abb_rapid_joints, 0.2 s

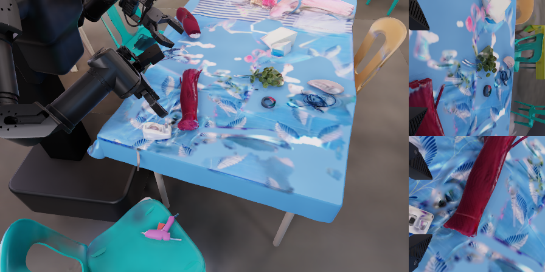R joints -37 -53 44 -125 -120 64 -63, 370 -124 105, 32 24 -92, 57 -82 -1, 83. L joints 30 15 19 -161 33 71 5, 373 228 155, 81 -13 -57, -15 -99 2, 108. Camera 653 -825 817, -12 63 -76, 99 16 -2
T_ROB_R: MoveAbsJ [-36.8,-52.7,44.0,-125.4,-120.1,64.4,-63.3], vmax, fine, tool0;
T_ROB_R: g_MoveTo 83.4;
T_ROB_L: MoveAbsJ [30.2,14.9,18.9,-161.5,32.6,70.6,4.9], vmax, fine, tool0;
T_ROB_L: g_MoveTo 107.8;

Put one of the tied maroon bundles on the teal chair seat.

T_ROB_R: MoveAbsJ [-36.4,-51.5,39.5,-128.1,-97.9,74.0,-37.2], vmax, fine, tool0;
T_ROB_R: g_MoveTo 91.6;
